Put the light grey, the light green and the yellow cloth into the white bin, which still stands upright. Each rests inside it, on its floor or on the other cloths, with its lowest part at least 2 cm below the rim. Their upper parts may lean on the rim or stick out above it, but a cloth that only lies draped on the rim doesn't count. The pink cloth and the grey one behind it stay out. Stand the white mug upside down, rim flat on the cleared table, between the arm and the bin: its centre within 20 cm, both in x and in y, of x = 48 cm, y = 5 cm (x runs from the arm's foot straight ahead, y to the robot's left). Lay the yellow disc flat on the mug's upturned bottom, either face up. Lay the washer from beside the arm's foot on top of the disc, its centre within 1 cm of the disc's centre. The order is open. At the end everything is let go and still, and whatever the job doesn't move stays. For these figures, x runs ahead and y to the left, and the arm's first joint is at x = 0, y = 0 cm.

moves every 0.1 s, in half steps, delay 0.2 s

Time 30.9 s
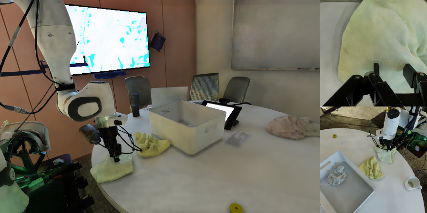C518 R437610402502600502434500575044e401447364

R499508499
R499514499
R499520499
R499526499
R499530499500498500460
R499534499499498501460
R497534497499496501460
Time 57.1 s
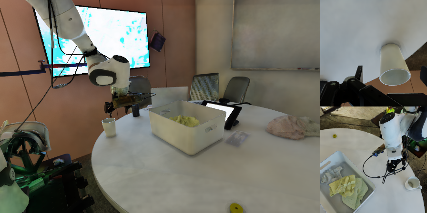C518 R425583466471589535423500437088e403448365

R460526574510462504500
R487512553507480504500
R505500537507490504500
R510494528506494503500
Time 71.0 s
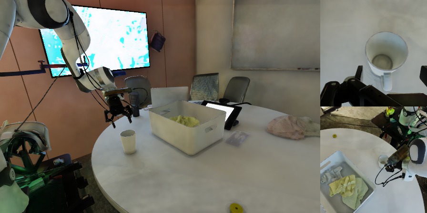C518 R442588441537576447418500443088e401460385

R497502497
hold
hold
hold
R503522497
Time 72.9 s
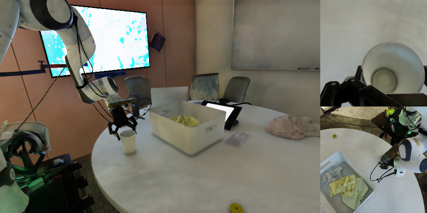C518 R449601430539576448420500440088e405462385

R503512503501500501460
R501510501501500501460
R500510503501502501460
R500508503501500501460
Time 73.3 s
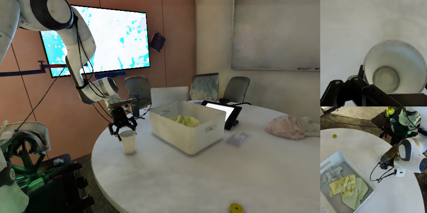C518 R449601430540576448420501440082e405462385

R500508503500500503460
R500508503
R500508503
R500508503
R499508501
R499508501
R499508501
R499508501
R499508501
R499508501
R499508501
R499508501
R499508501
R499480501
R499450501
R504432493515502511490
R509414484528504520490
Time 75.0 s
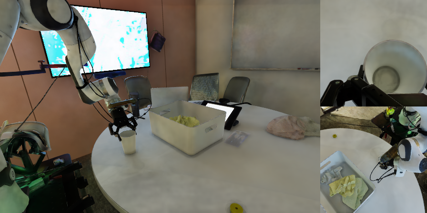C518 R449601431539577449420501440082e406461382

R512414465543504530490
R514420448553504537490
R512436438560504538490
R508450434560504538490
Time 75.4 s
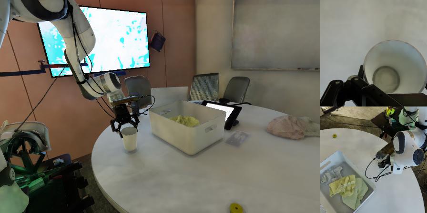C518 R452597431527589464418502443082e406455374

R504466439562502536490
R501476448562502536490
R500482457560500532490
R503480470544498520490
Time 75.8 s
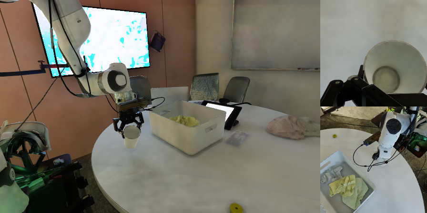C518 R455595422505600494414501448082e406447360

R506484476544498520490
R503488481545498522490
R504488490542496519490
R512498487548498521490
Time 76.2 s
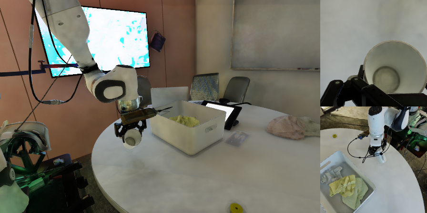C518 R456596416490597521412501452082e410446351

R512506489552498525490
R508510494557498532490
R511510502556498531490
R516506515555498528490
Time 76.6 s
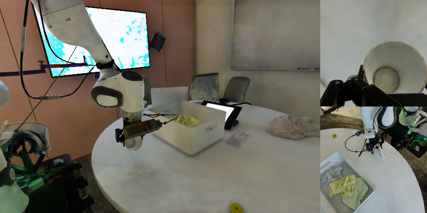C518 R457599410481590538411500454082e416448343

R517508529549498523490
R515510535543498517490
R512516540533498511490
R508520542524496506490
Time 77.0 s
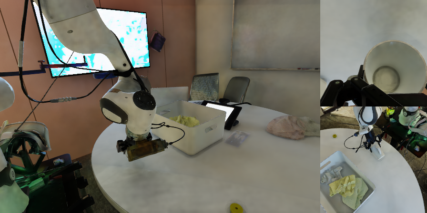C518 R458604406471578556410498456082e427456332

R508520539519496503490
R509518535516496501490
R512514529513496498490
R511508526510496498490
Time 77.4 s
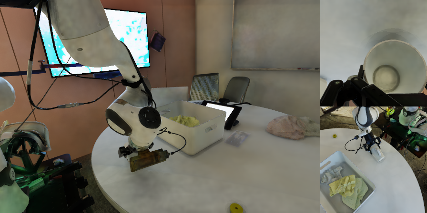C518 R458609408468573560410497456082e433461329

R510504525508496497490
R510500525508496497490e511514499
R510502522507496495490e513514498
R508504521507496495490
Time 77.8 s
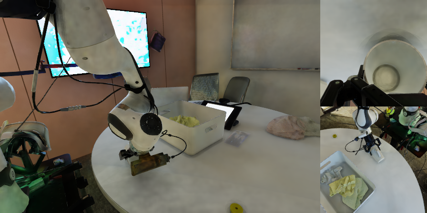C518 R458611409468572561410497457082e436465327

R508504521507494495490
R507506519505494497490
R500500500500500500490
hold
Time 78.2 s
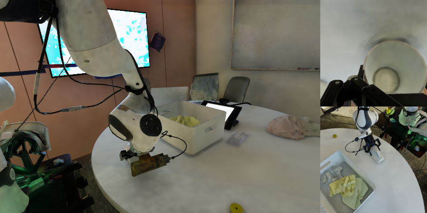C518 R459612409469573561410498457082e437465327

hold
hold
hold
R500500500500500500514
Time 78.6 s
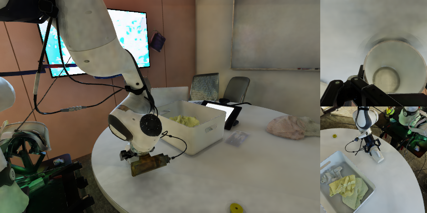C518 R459612409469573561410497458082e437466327

R500500500500500500507
R500500500500500500507
hold
R497498503
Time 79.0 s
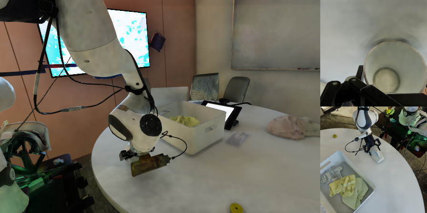C518 R459613409470573561409497458089e437466327

R497496503
R497496503
R497496503
R497496503
R497496503
R497496503
R497496503
R497496503
R506478487
R515458471
R524440455500498497500
R531426442
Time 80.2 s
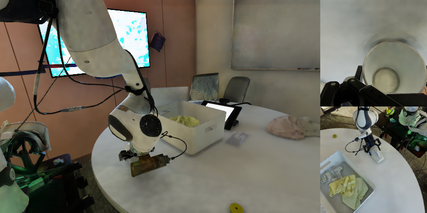C518 R459612409469572562410497457089e436464327

R520416451485494489500
R505412464475492483500
R484424494453492474500
R468434517439492469500
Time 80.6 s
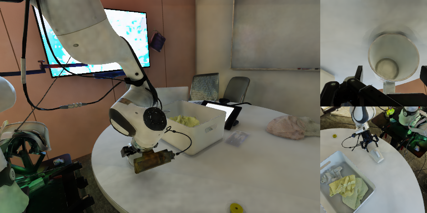C518 R464602404471574561410500457089e428457329

R462450530426494463500
R462458536424498459500
R477468523446500465500
R489478515453504466500
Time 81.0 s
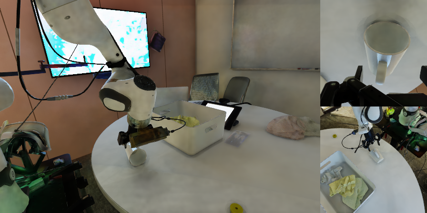C518 R458595409478592533412497452089e414447341

R504488498465506474500
R507496504462506474500
R508498509469506478500
R500502527460504472500
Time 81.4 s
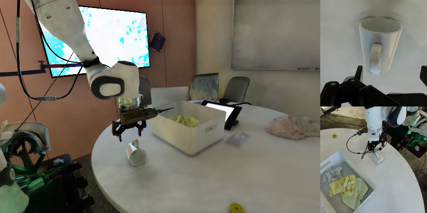C518 R455593412491599511412497452089e404443350

R495504541450504469500
R494514551440504462500
R492524563436504461500
R495540568436504461500
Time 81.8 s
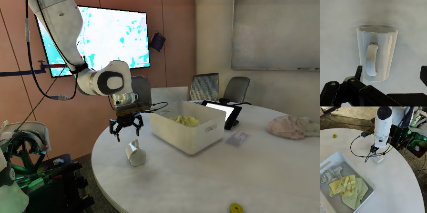C518 R452593414506599486412498452089e403445356

R500554569436504461500
R504564568437504462500
R506570565440504465500
R513570552452502473500
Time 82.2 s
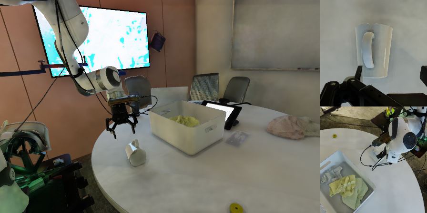C518 R447595420524585453412499453089e405453371

R519568539463502478500
R525552525478502486500
R527534518490502491500
R525518514495502493500
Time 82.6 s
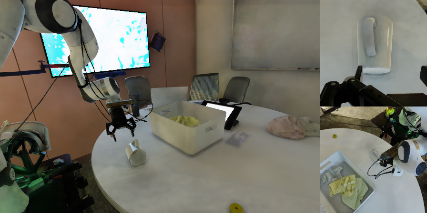C518 R446602425533570436412498453089e408465386

R521508513500502494500
R513506512
R509510511
R506512508
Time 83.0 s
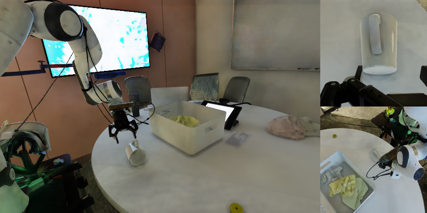C518 R448603426533568435411499454089e409470389

R503512505
R502508504
R501504501
hold
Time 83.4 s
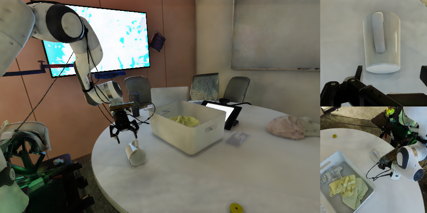C518 R449605427534568434411500454089e410471390

hold
R500496500
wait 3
R509506490
R520516480500504500500
R527528470
R526540465
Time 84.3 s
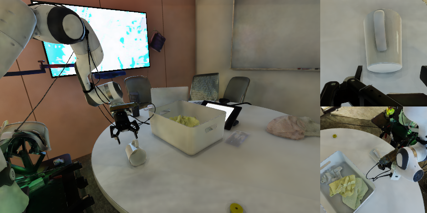C518 R450605426534567434411500455089e410472391

R521548465
R515552465
R511546470
R507540474506502503500
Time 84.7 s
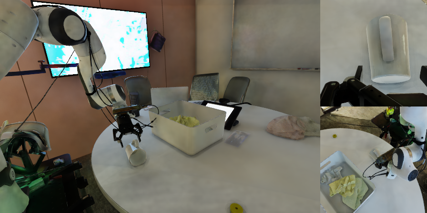C518 R455609421534565432410500456089e412473391

R502528483506502503500
R498520490506500503500
R496514496506500503500
R494514497507500504500
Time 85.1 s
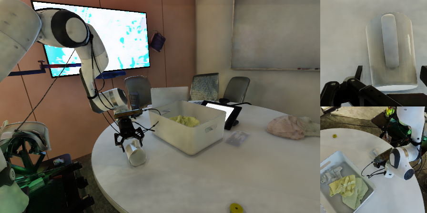C518 R456612419533565432410500456089e413475391

R494514497507500504460
R493512496506500503460
R495510493504500504460
R497504495503500503460
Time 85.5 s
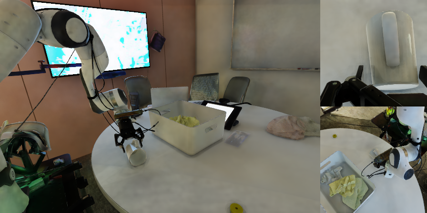C518 R456613419533566433410500456076e413475391

R497502497503500503460
R497502497501500501460
R497502497501500501460
R497502497
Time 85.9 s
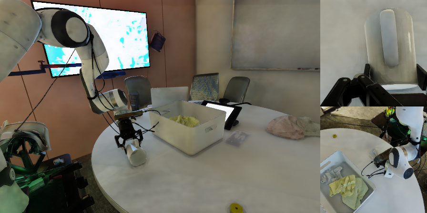C518 R456614418533567434410500456069e414475390

R497502497
R497502497
hold
hold
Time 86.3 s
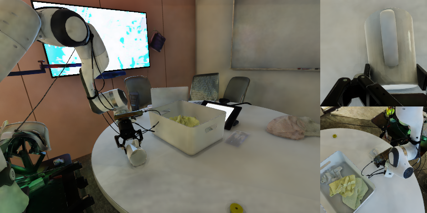C518 R456614418533568434410500456069e414474390

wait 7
R499474499504500504490
R497448500509500505490
R499410499525500514490
R500374497536500519490
R504366493551500527490
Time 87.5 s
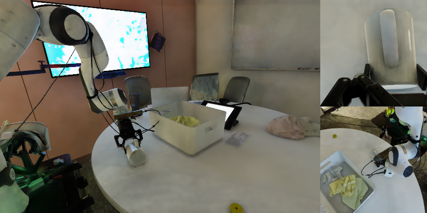C518 R455613419531572437410501456069e414469385

R505370486560498529490
R503390481566498532490
R499410477566496532490
R498426482567496530490
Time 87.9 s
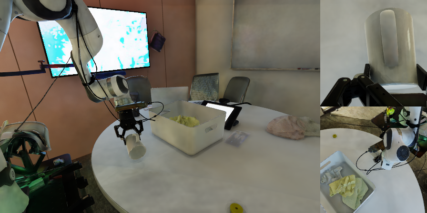C518 R456600420517591462409500458069e411455370

R498436487568494529490
R500444494568494529490
R504450498564494525490
R509456502549492514490
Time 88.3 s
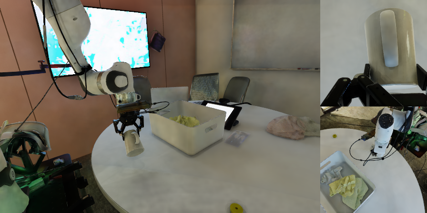C518 R454594417498600497409497459069e406446355

R510462509552492514490
R508468515553492518490
R508470521548492516490
R513474522552492517490
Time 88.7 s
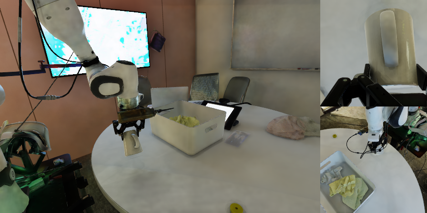C518 R454592415487596523408497460069e404443349

R510478531561490522490
R508482539564490525490
R514486545567492525490e579534460
R521486551562494521490e584540463
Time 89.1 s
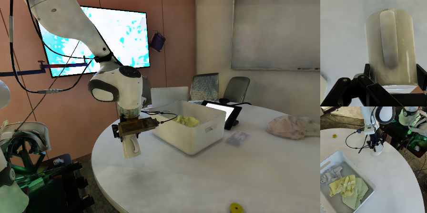C518 R453592411478587543409497459069e408444344

R527488557558494517490
R530496556544494510490
R531504555533496505490
R531510555526496501490
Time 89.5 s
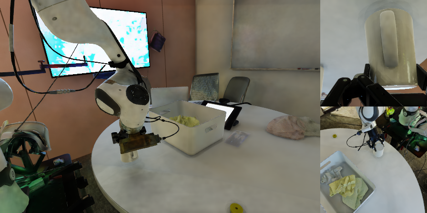C518 R452595411469574559409496458069e417448339

R530512554523496499490
R533508551518496498490
R534506546517498496490
R535500542515498495490
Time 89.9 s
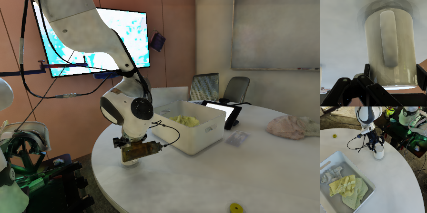C518 R451600412466570562410495457069e424453336

R533498541514498494490
R532496539514498494490e527522494
R529500539512498495490e529524491
R529504539512498495490
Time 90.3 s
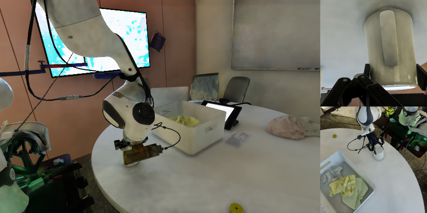C518 R452601413467570563410496457069e427455335

R528506538512498495490
R527506535511498497490
R526506534511498497490
R526506534511498497490
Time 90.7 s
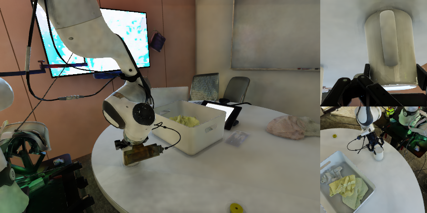C518 R452601413467570564410496457069e427455335

R526506534511498497490
R526506534511496497490
R526506534511496497490
R524506533511496497490
R524506533511496497490
R512502516505498497520
R500498500500500500520
R500498500500500500520
R500496503503498500513
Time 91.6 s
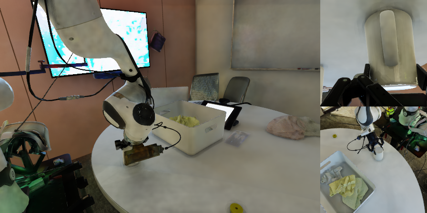C518 R452602413467570563409496458079e427455335

R518464495
R533434481
R542408465504498498500
R547388453
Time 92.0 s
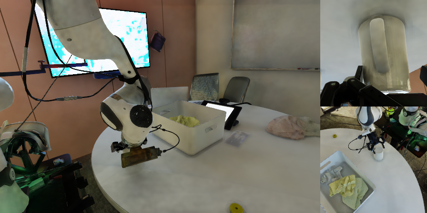C518 R452602410468570563409495459089e425454334

R573398439493516502500
R595416430485532505500
R619436421475550510500
R634448419472560513500
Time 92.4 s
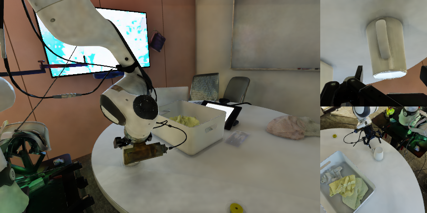C518 R462592400473573563406493468089e418448333

R650456419468566515500
R661460422468568515500
R667468424468570515500
R670474427468572515500
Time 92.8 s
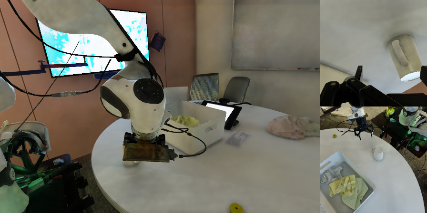C518 R482588381489584554402481510089e413446332

R672490431467572513470
R672506434467572513470
R672528437467572516472
R672544434467572516482
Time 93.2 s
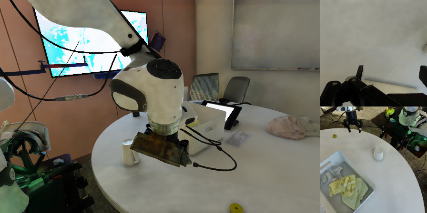C518 R501586367501592539413481546076e416447332

R675554431467572516492
R679560426465574515500
R679560426464572516500
R673560427464570516500
